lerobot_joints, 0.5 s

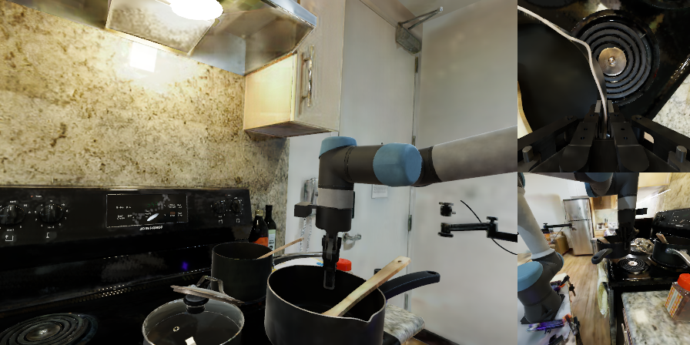R joints -182 -98 110 -103 -89 -35, 430 125 117, 1 1 -100, 55 -84 0, 5. Camera 75 600 332, 80 -60 1, -60 -80 5
{"j1.pos": -181.5, "j2.pos": -97.8, "j3.pos": 110.0, "j4.pos": -102.7, "j5.pos": -89.5, "j6.pos": -34.8, "grip.pos": 6}

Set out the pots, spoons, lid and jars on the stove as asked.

{"j1.pos": -160.6, "j2.pos": -84.8, "j3.pos": 92.7, "j4.pos": -98.3, "j5.pos": -89.8, "j6.pos": 0.8, "grip.pos": 0}
